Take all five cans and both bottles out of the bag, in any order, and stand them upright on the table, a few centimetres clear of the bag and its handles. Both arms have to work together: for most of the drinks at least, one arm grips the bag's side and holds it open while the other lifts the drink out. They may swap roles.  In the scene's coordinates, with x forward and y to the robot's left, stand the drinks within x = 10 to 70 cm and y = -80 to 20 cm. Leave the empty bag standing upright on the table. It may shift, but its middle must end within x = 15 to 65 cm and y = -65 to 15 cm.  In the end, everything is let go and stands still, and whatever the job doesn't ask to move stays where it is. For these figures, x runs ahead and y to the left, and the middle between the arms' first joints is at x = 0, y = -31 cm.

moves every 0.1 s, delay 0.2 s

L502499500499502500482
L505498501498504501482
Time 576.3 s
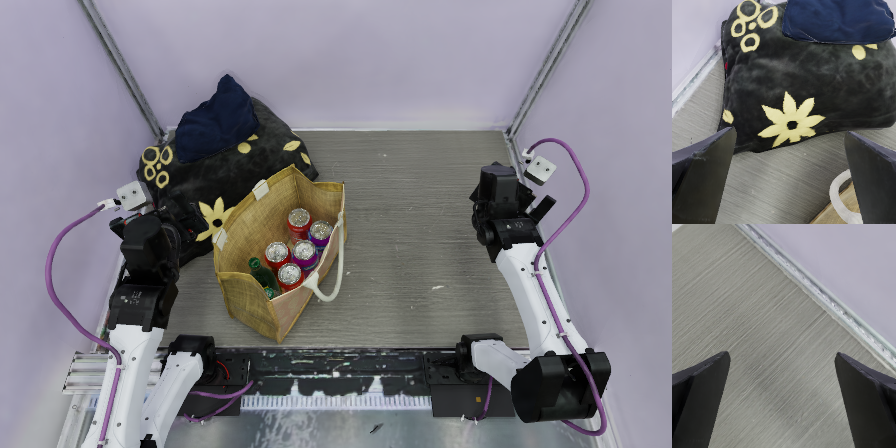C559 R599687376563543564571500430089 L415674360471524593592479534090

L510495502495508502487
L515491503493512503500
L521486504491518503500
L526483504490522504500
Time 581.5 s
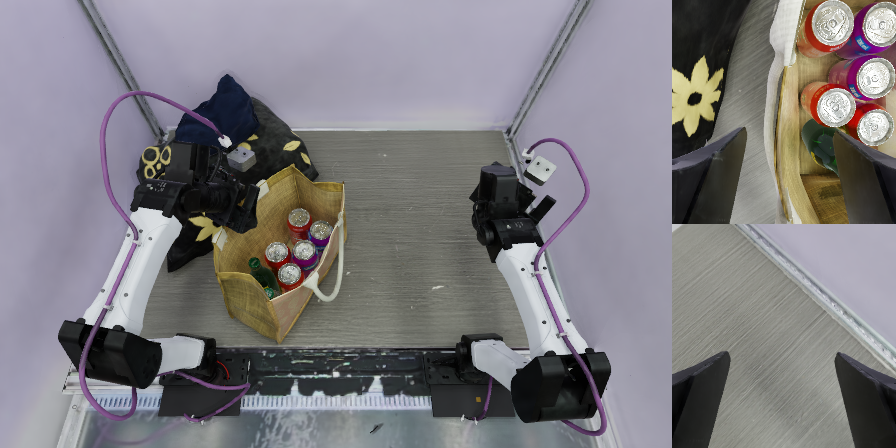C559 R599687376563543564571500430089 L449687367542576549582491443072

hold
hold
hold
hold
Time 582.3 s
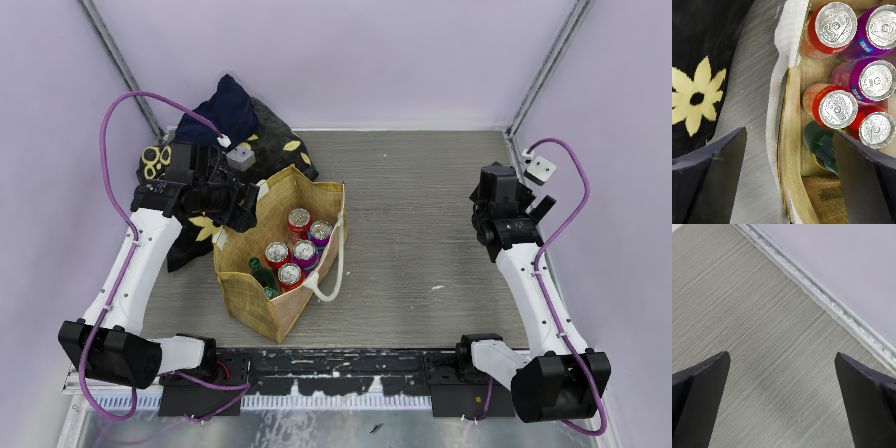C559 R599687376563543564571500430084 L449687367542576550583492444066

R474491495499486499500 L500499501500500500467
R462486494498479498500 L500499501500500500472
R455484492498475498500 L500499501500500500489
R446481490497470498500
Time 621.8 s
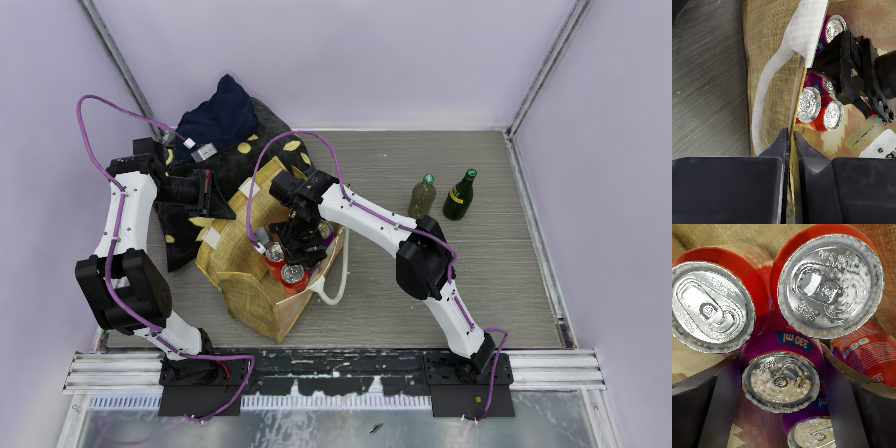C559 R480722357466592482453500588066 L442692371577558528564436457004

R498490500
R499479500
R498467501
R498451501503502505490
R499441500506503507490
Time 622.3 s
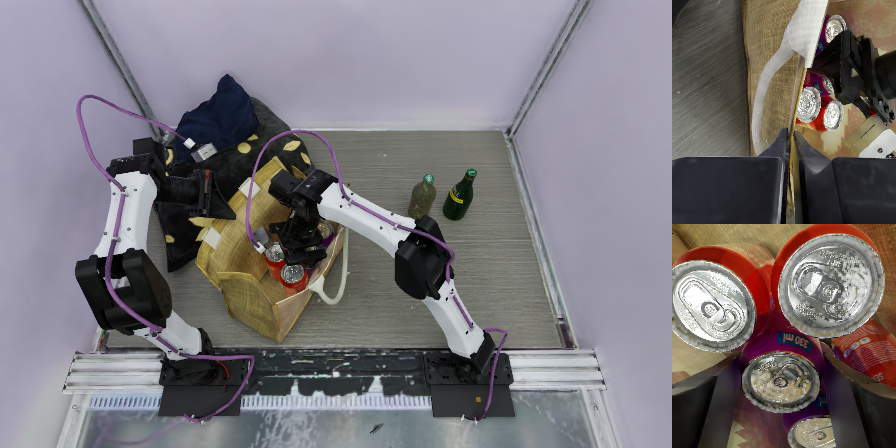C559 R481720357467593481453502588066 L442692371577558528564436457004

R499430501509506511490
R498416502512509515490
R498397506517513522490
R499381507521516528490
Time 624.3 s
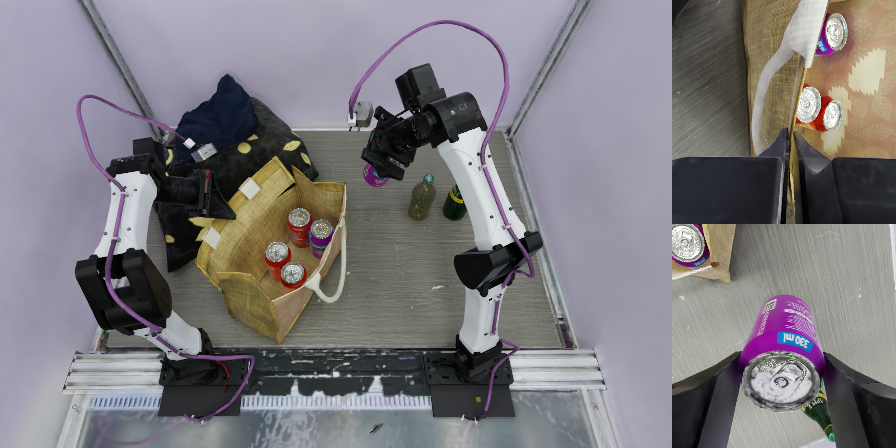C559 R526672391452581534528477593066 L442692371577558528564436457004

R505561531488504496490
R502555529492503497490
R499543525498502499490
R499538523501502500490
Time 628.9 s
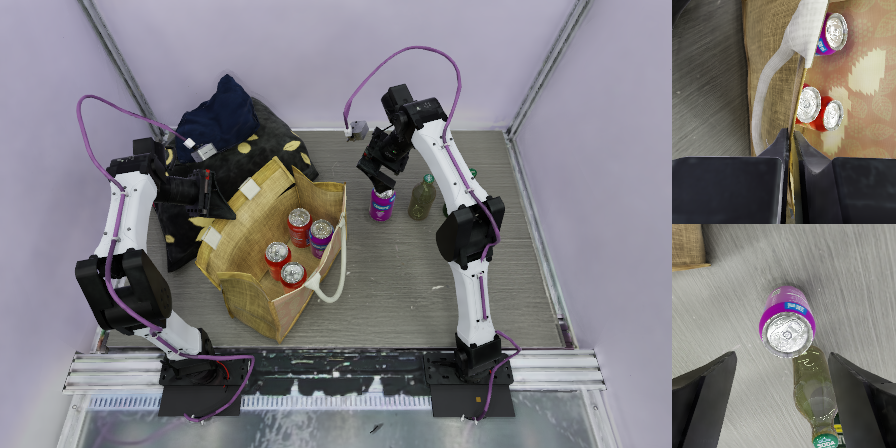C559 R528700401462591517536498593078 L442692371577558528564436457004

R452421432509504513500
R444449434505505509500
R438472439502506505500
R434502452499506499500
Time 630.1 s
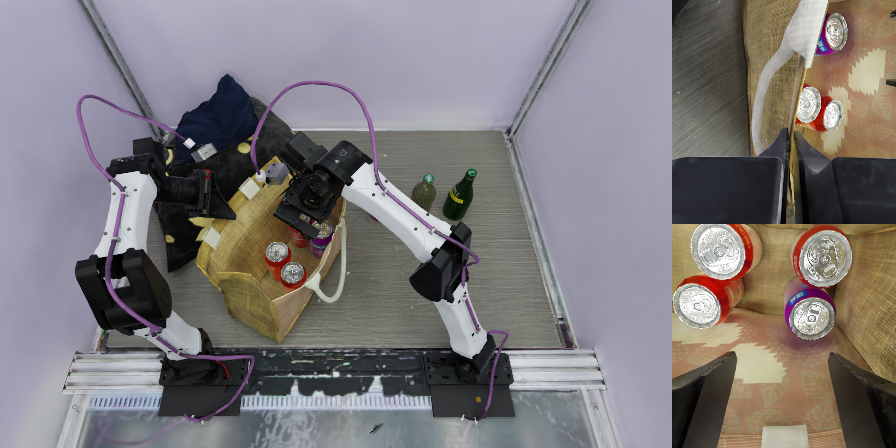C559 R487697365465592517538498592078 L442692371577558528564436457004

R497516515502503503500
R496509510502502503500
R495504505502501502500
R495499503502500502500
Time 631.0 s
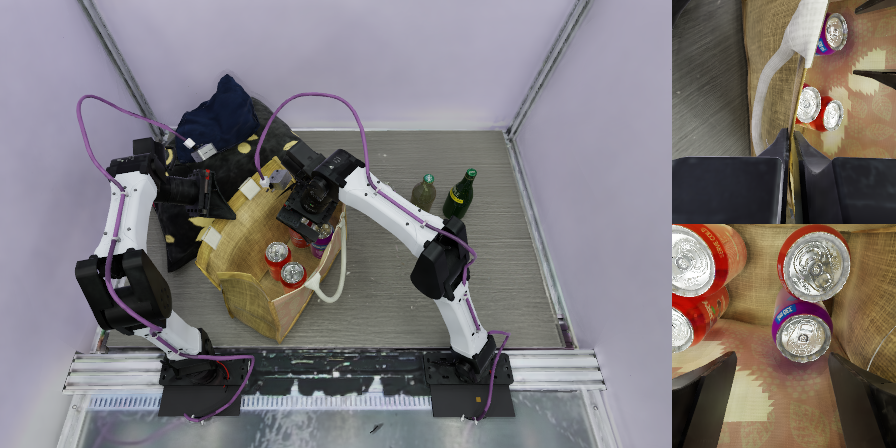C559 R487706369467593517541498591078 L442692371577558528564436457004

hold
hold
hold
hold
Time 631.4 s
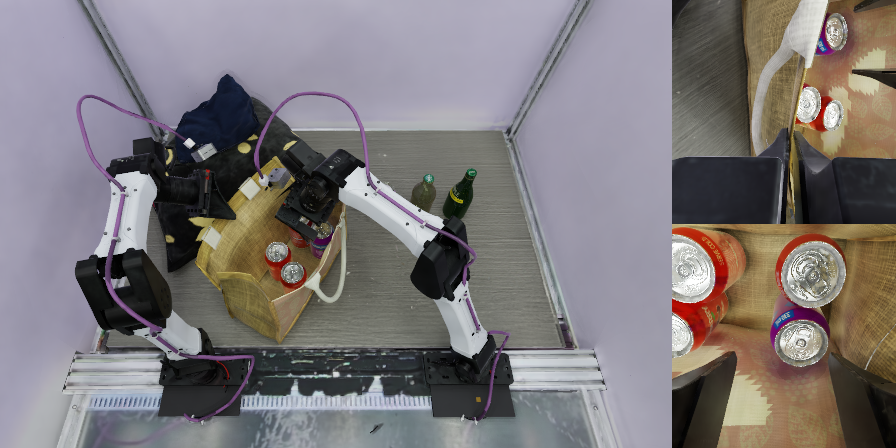C559 R486705369465592518541498591078 L442692371577558528564436457004

hold
hold
hold
hold
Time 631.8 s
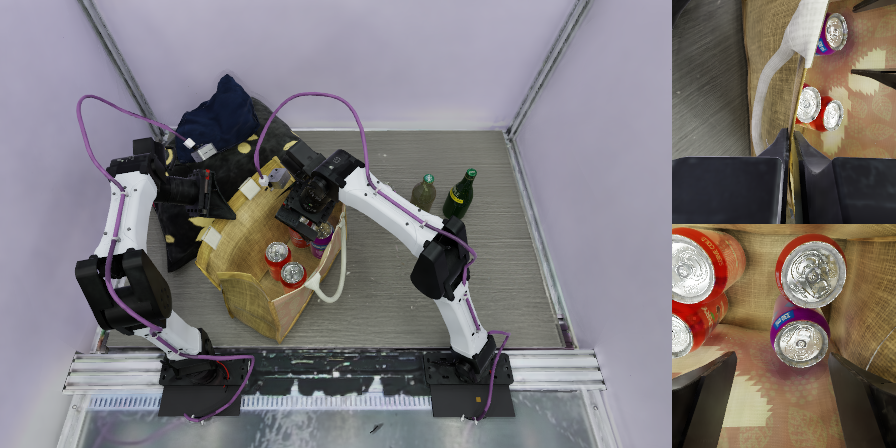C559 R486706369466592518541498591078 L442692371577558528564436457004

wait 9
R503502502
R505507505
R507514509499501500500
R508517514
R506520516
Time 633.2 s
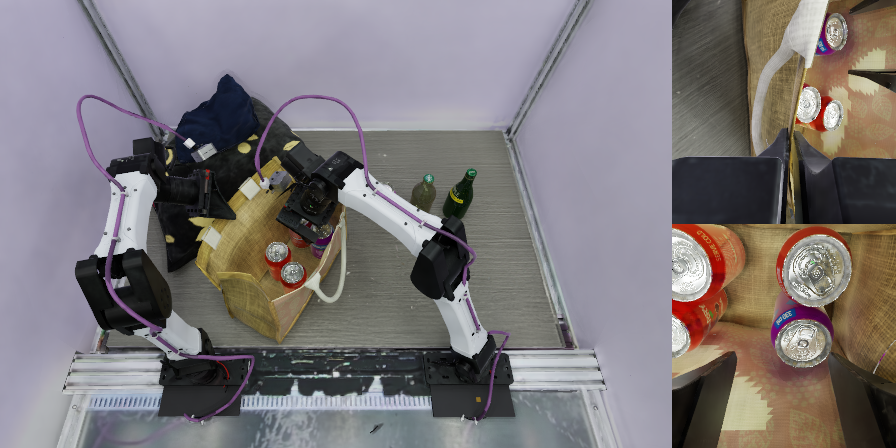C559 R487708369468593516541498591078 L442692371577558528564436457004

R504522514502499503500
R500518510502498504500
R498515508502498504500
R498512506502498504500
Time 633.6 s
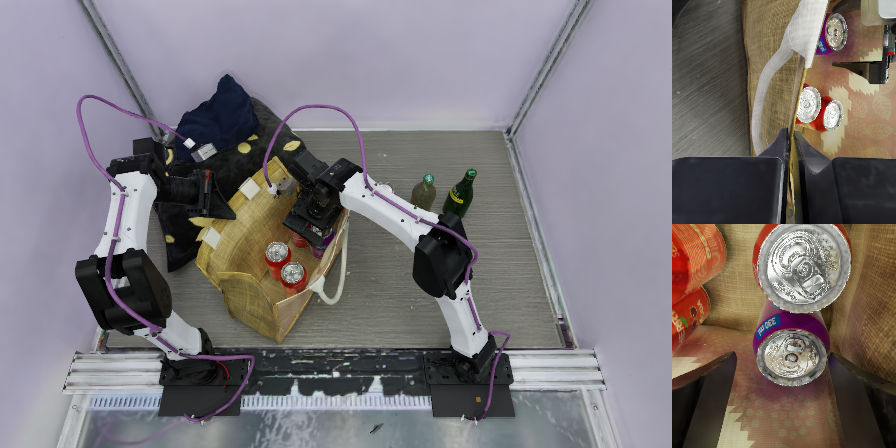C559 R490717371470594515543499590078 L442692371577558528564436457004

R498509506502499503500
R499502506502499503500
R499497506502499503500
R500495506
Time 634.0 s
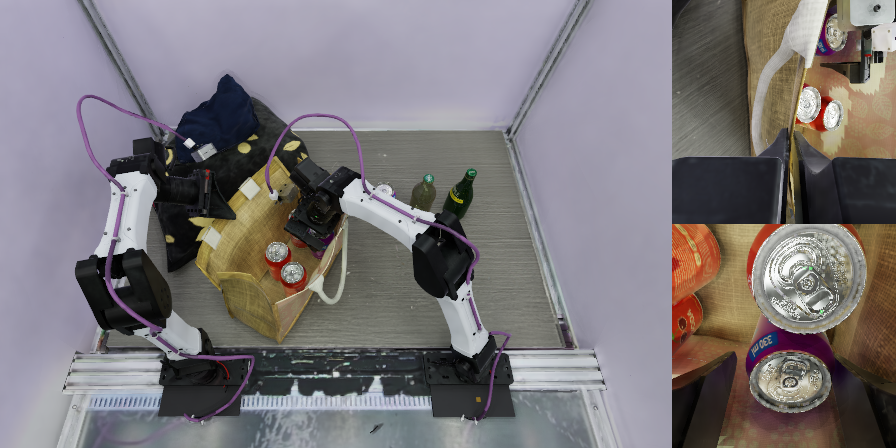C559 R489723371468594515542499591078 L442692371577558528564436457004

R500495506
R501494506
R501494505
R501494505
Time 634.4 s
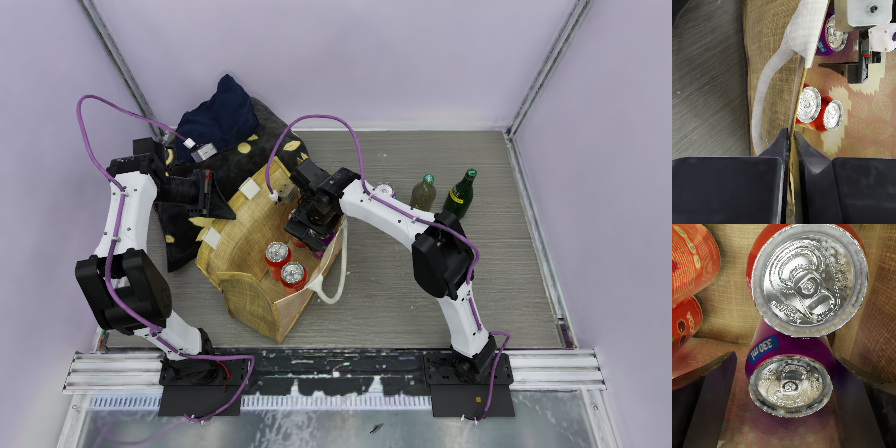C559 R489723371468594515542499591078 L442692371577558528564436457004

R501495505
R501495505
R501496504
R501497503
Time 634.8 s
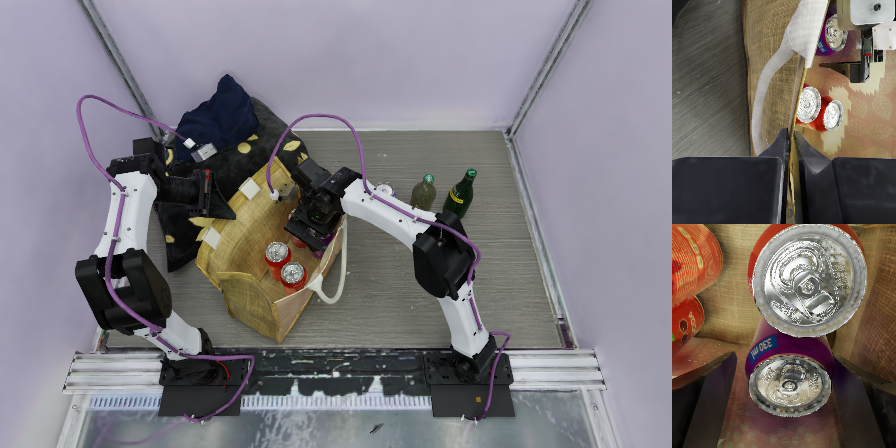C559 R489723371466593514541501591078 L442692371577558528564436457004

R501497503
R501497503
R501497503
R501497503
R500497503
R500498502
R500498502
R500498502
R500498502
R500498502
R500498502
R500498502
R500498502
R500498501
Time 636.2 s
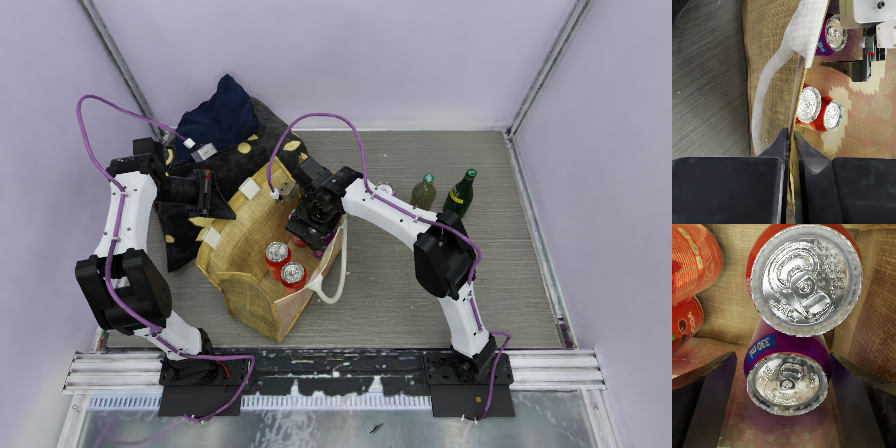C559 R489723372466593515541500591078 L442692371577558528564436457004

hold
R499502499
R499504498
R498503498
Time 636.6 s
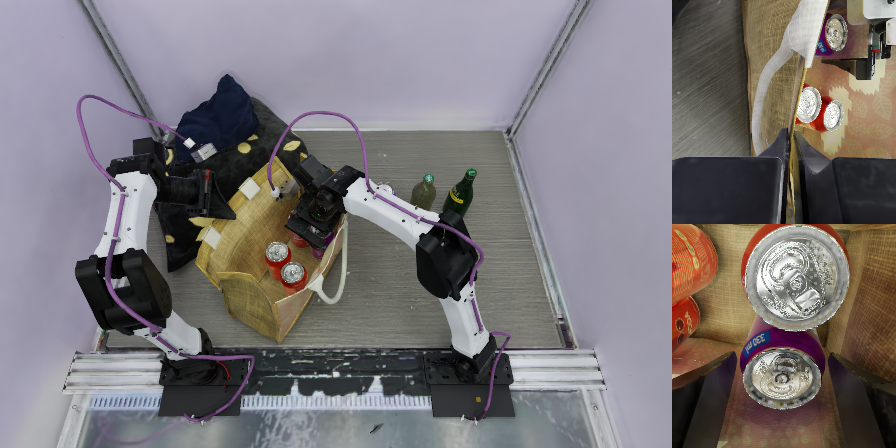C559 R489721373466592517541498591078 L442692371577558528564436457004

R499503498498500500460
R499503498498500500460
R499504497498500499460
R499505497498499499460
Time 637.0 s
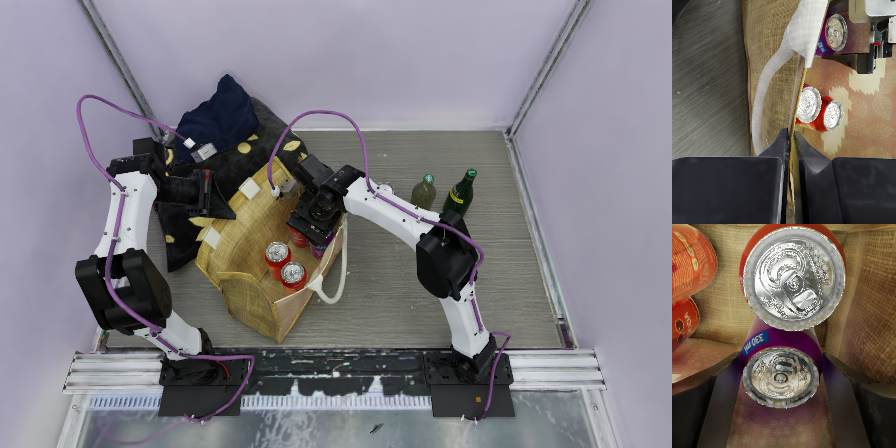C559 R489721373465592518542498591066 L442692371577558528564436457004

R499505497498499499460
R499504497498499499460
R499499497
R499493498
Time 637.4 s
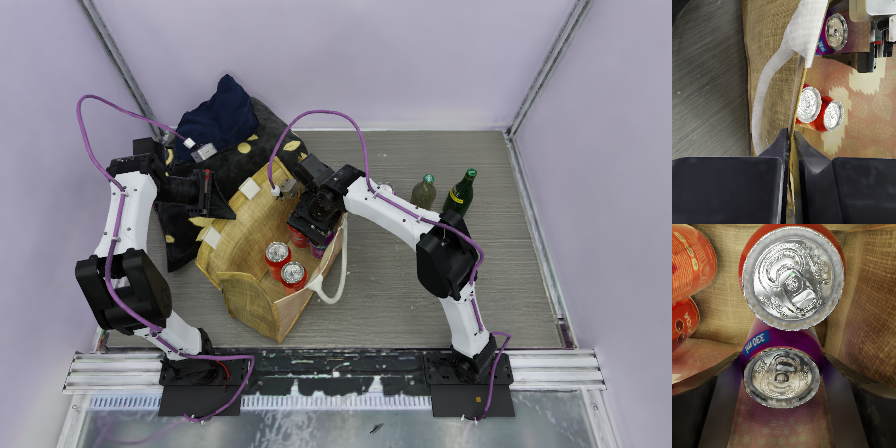C559 R489721373466592518542498591065 L442692371577558528564436457004

R499481497
R497471497
R492458491502500503490
R488452484503500504490
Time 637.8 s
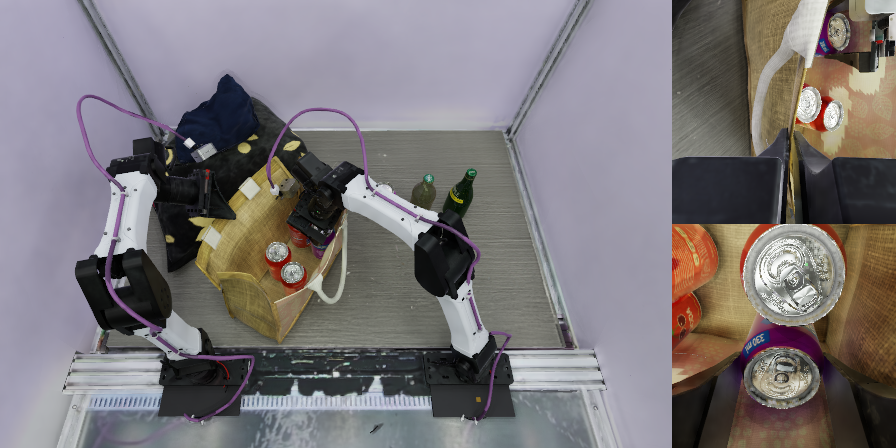C559 R490719373468593516542499591065 L442692371577558528564436457004

R484445473504501505490
R480435466506501507490
R480420461509502512490
R484408461511502516490
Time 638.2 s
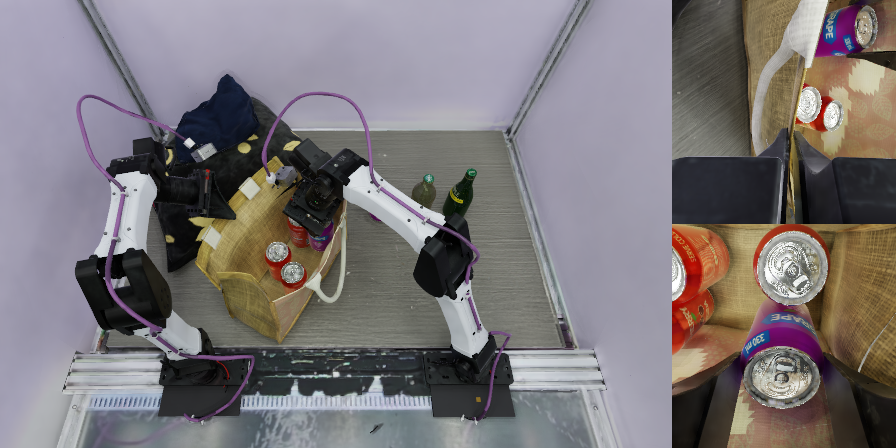C559 R488707372467592519543497590065 L442692371577558528564436457004

R498396469514504520490
R511387477517506523490
R527388487519508524490
R536393494519509524490
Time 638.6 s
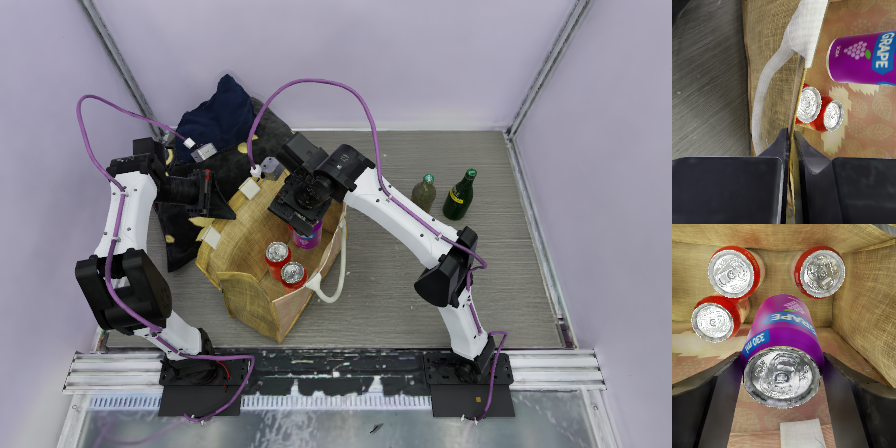C559 R483686363457586527544494589065 L442692371577558528564436457004

R547405503518509523490
R555415512517510521490
R567435520513511516490
R572450522510510512490
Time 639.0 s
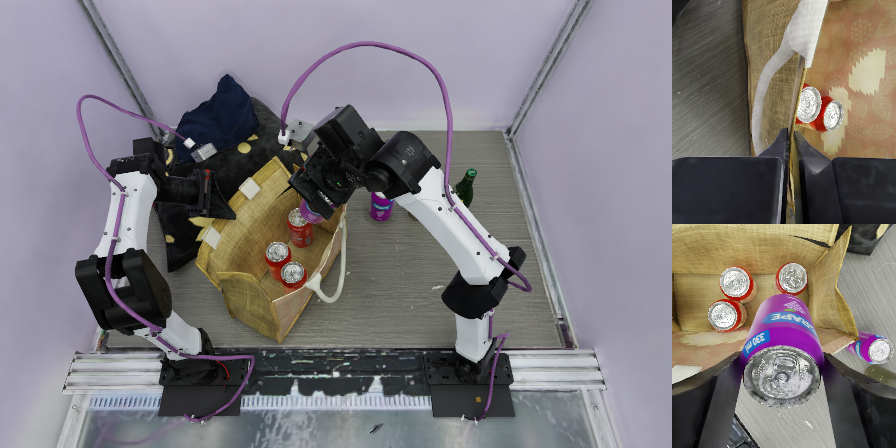C559 R495658362446571544554489584065 L442692371577558528564436457004

R569480520503508505490
R564505518498505500490
R548535514491502495490
R536557513486499492490
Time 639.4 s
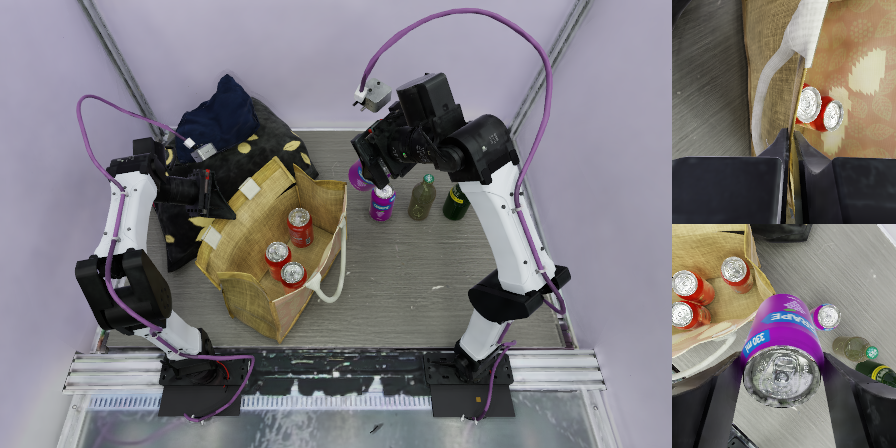C559 R522648372452566558570489570065 L442692371577558528564436457004

R521570512484498491490
R514574512485497492490
R507574512489497495490
R505572516492498496490
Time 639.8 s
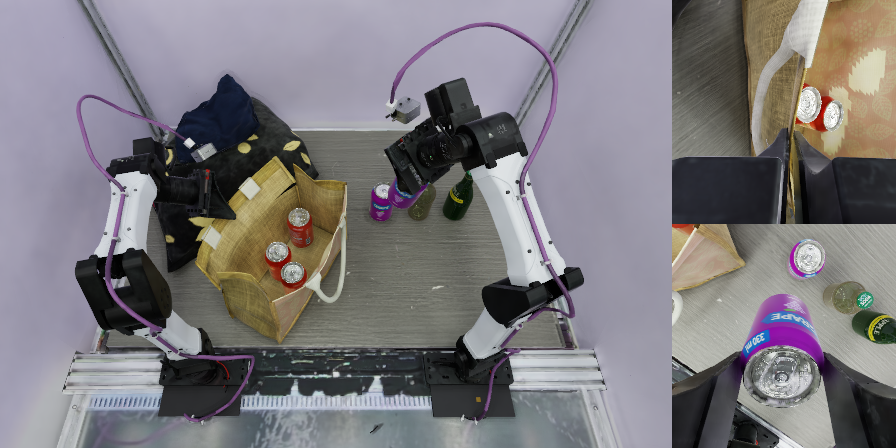C559 R539668375467583545575495565065 L442692371577558528564436457004

R501568516496498498490
R498563516499497499490
R496559516502497500490
R495555515503497501490
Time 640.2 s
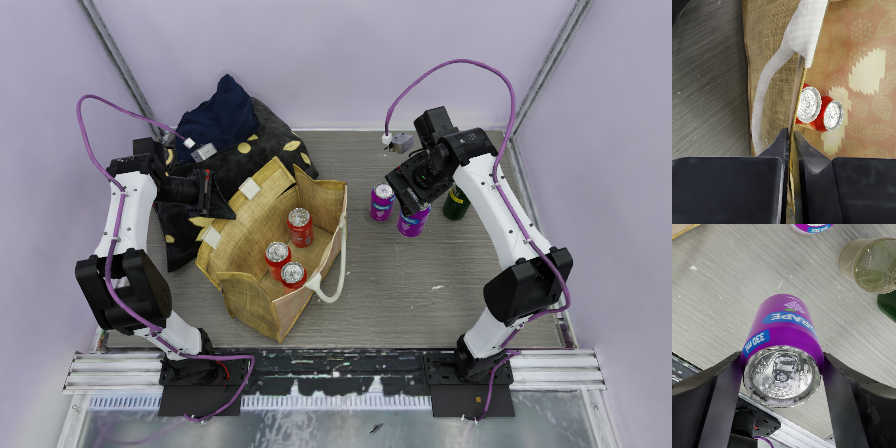C559 R545693375476593528576500564065 L442692371577558528564436457004

R494545514504498501490
R493538513505498502490
R493532511505498502490
R493530509504497502490
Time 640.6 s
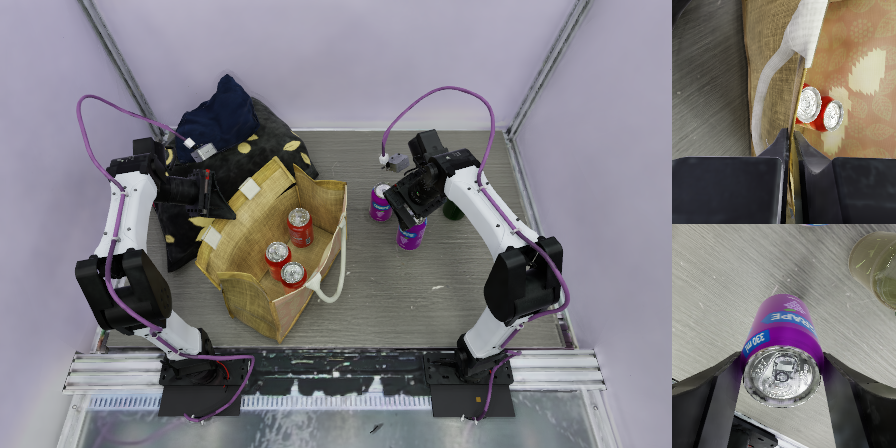C559 R546710376478594525577500564065 L442692371577558528564436457004

R493525507503497502490
R493522506503497502490
R493519504503497502490
R494517503502497502490
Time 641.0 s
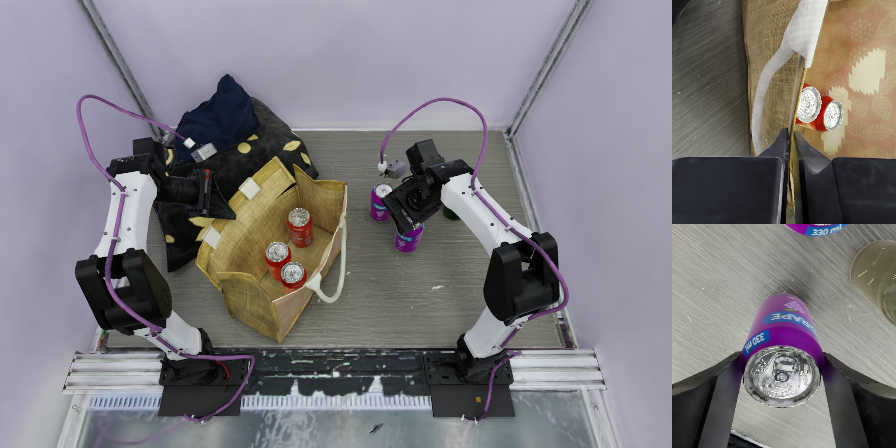C559 R546717377478594527577500564065 L442692371577558528564436457004

R494513502502497501490
R494510502502497501490
R494509501501497501490
R495509499
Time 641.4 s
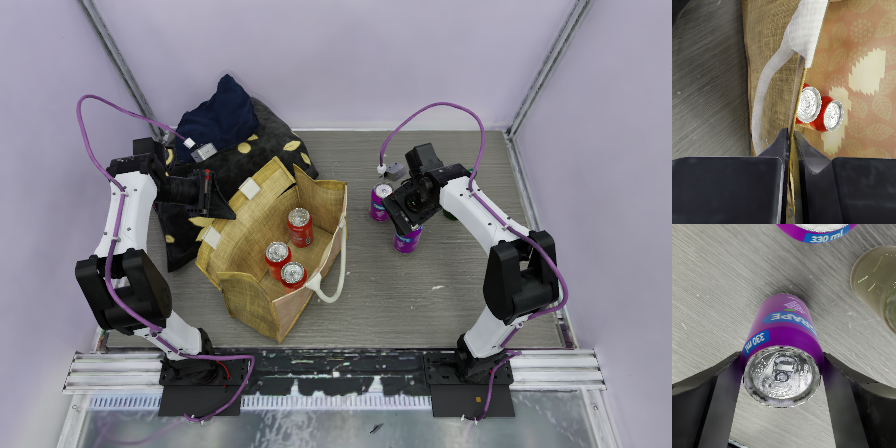C559 R546719378477593529577499564065 L442692371577558528564436457004

R495509498
R495509498
R495508498
R495505499
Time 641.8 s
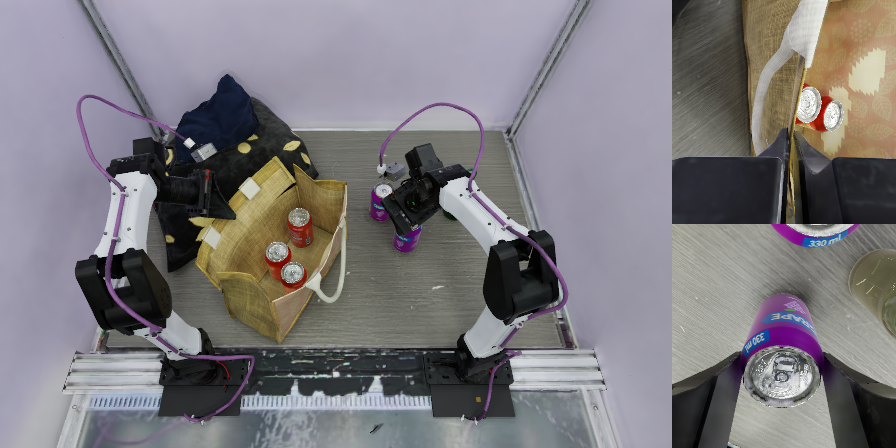C559 R546720379477593529576499565065 L442692371577558528564436457004

R496502500
R497502500
R497502499
R497502498
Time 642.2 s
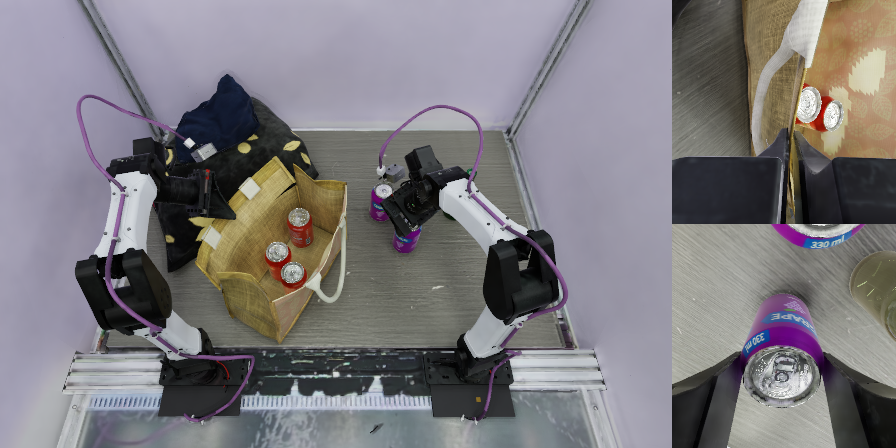C559 R545721379477593530576498565065 L442692371577558528564436457004

R497502498
R498502498
R498502498499500501514
R498502498499500501514
R498502497499500501513
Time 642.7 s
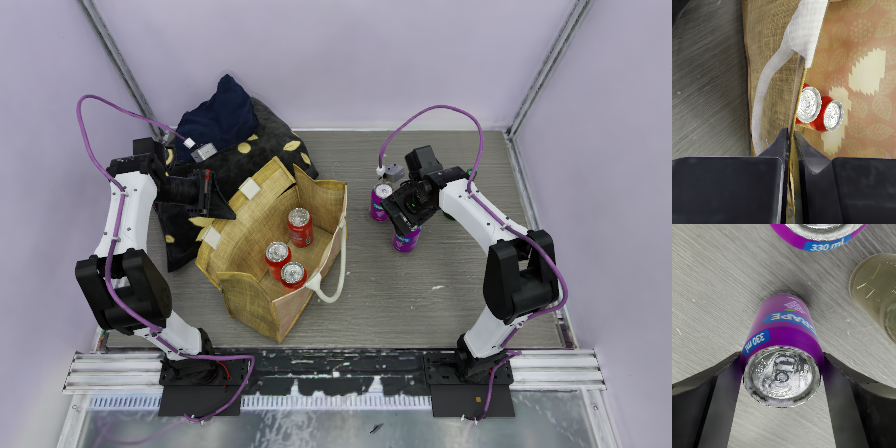C559 R545721379477593530576498565065 L442692371577558528564436457004

R500502496
R501502496
R502501497
R502501497
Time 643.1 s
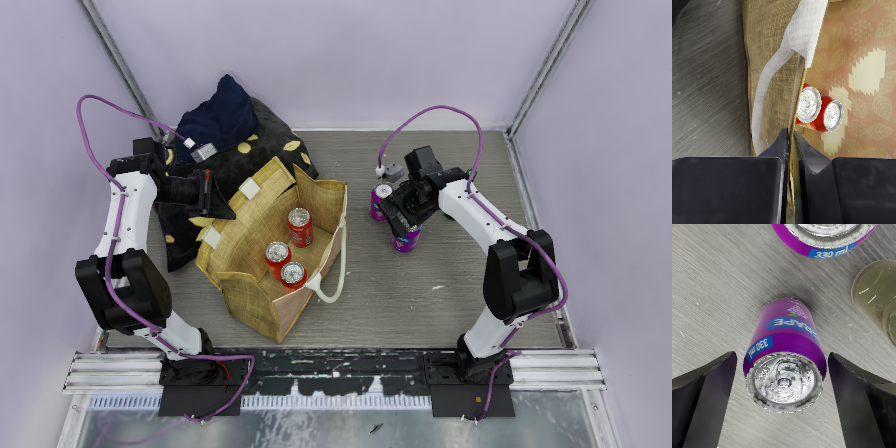C559 R544721379475592530575499566078 L442692371577558528564436457004

R502494497
R503488497
R502475498
R500461501
R494443504503500501500
R490435501503500502500
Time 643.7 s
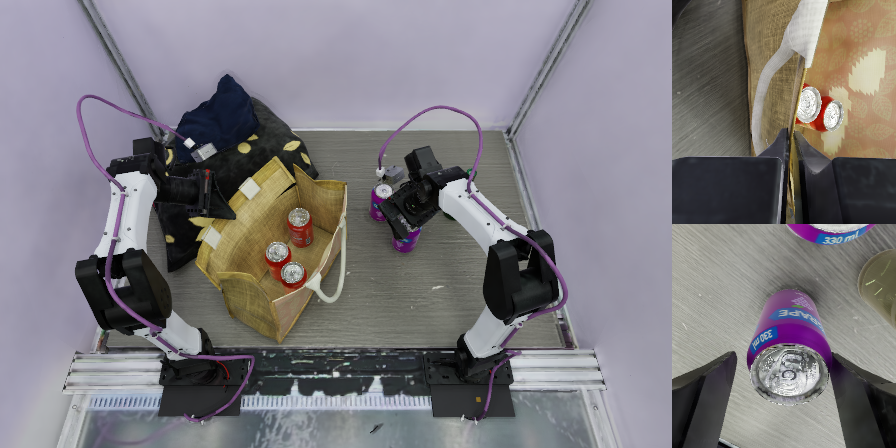C559 R545720378476593527575500566078 L442692371577558528564436457004

R482428495503500503500
R475425491502500504500
R465425487502500506500
R459429484502501507500
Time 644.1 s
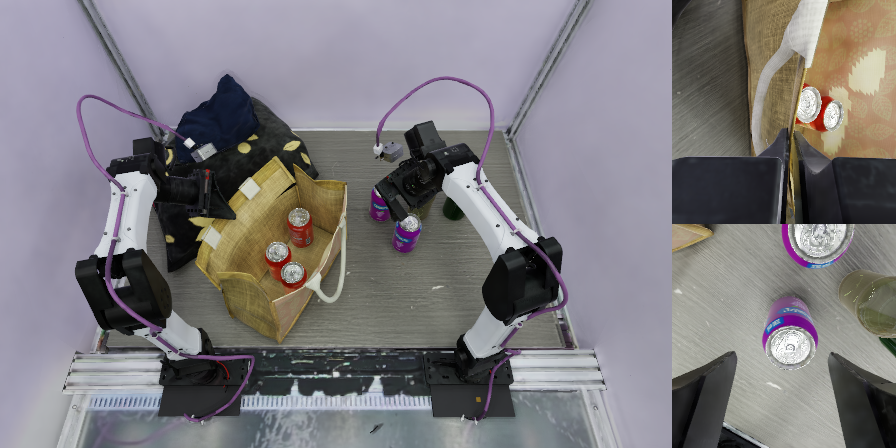C559 R540700381472590533573498568078 L442692371577558528564436457004

R451439479502501508500
R445445477502501508500
R437461476503502507500
R432475477504503506500
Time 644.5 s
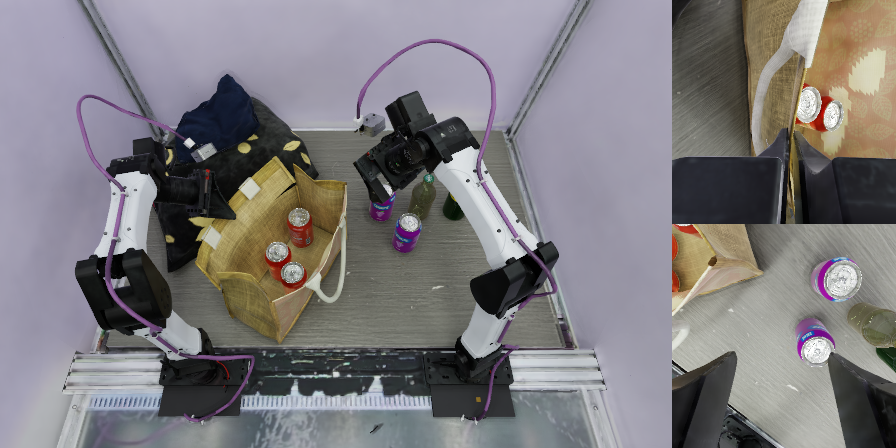C559 R523677378462584538570499572078 L442692371577558528564436457004

R430498480504503505500
R428510486506504505500
R430523500509505506500
R431535510510505506500
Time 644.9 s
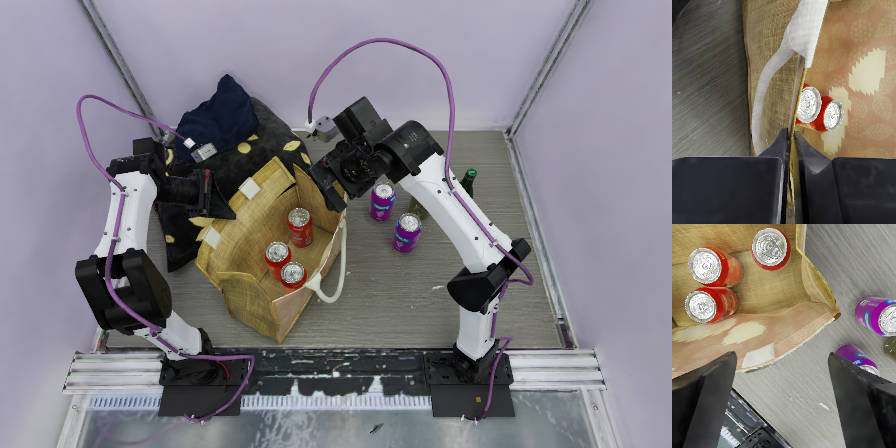C559 R499672368454581536564502577078 L442692371577558528564436457004

R442544524510505507500
R451546535510505508500
R466540541510505509500
R475531543510504510500
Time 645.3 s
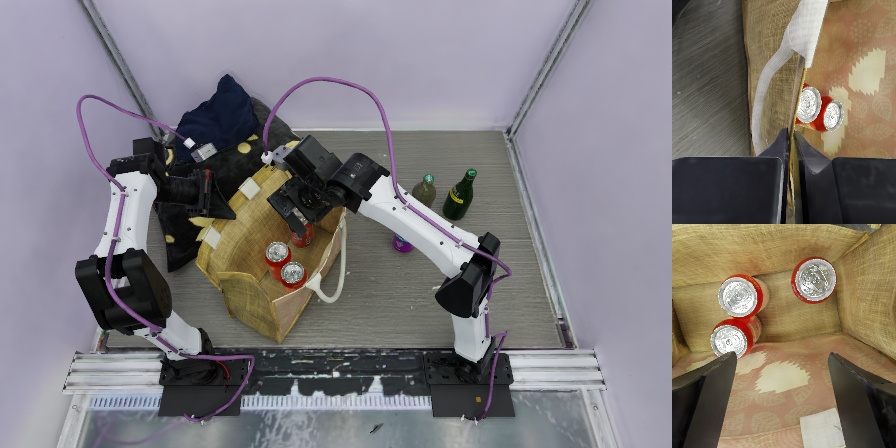C559 R480687364454581537562500579078 L442692371577558528564436457004

R484522541510504510500
R490516539509503509500
R494509534508503507500
R495505528507502506500
